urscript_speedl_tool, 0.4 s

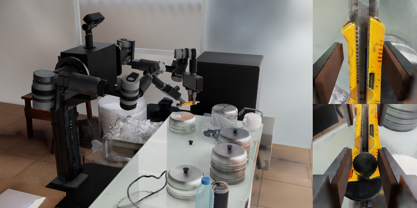R 148 696 1961, 67 64 38, 49 0 -87, 23. L 212 713 1997, 0 100 0, 50 0 -87, 33. Camera 852, 0 34 94, 100 0 0

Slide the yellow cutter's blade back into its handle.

speedl(in_tool([0.000, 0.000, 0.000, 0.00, 0.00, 0.00]), a=5) # right
rq_move(186) # right
speedl(in_tool([0.000, 0.000, 0.000, 0.00, 0.00, 0.00]), a=5) # left
rq_move(254) # left
